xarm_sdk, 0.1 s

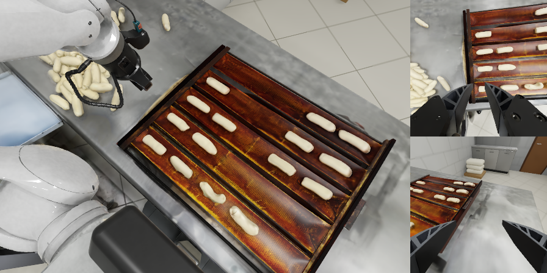R 259 -418 243, 75 29 -59, 37 -93 1, 89. L 285 340 275, 26 -2 -96, -6 -100 1, 34. Camera 113 -13 787, 29 25 -92, 65 -76 0
right.set_servo_cartesian([258.9, -417.7, 243.0, 178.6, -53.7, 22.8])
right.set_gripper_position(846)
left.set_servo_cartesian([284.7, 340.1, 275.4, 179.6, -15.4, -3.4])
left.set_gripper_position(321)

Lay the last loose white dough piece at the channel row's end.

left.set_servo_cartesian([290.7, 352.6, 267.4, 177.2, -16.1, 1.1])
left.set_gripper_position(308)
